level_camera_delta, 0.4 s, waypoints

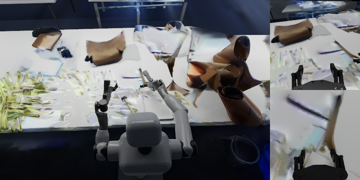R 78 1227 879, -36 75 56, 85 0 53, 68. L -207 1036 744, 12 29 95, 99 0 -12, 72. Camera 1282, -1 83 55, 100 1 0

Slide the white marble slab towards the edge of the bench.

R501516500500500500501
